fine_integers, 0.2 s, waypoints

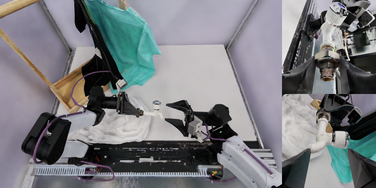R 153 -83 215, 4 100 2, 64 -4 77, 67. L 170 54 192, -5 -100 -2, -34 0 94, 40. Camera -110 13 856, 49 3 -87, 1 -100 -3
15291,-8337,21535,-6939,-17908,-18614,6748,16996,5418,19205,15666,-3130,2274,3963

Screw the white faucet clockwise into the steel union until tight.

15828,-8065,20678,-2069,-21777,-21796,6762,17032,5600,20546,15729,1296,-2285,0
